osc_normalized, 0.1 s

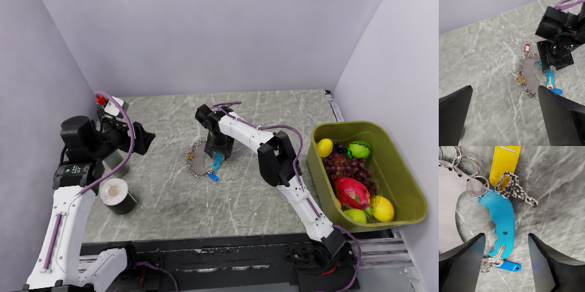R 399 4 28, 22 -7 -97, -29 -96 0, 53. L 326 240 307, 84 -48 -27, -49 -87 4, 85. Camera -141 19 881, 57 -2 -82, -6 -100 -2

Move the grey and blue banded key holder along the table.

[-0.001, -0.001, -0.019, 0.000, 0.000, 0.000, -0.25, 0.000, 0.000, 0.000, 0.000, 0.000, 0.000, -1.00]
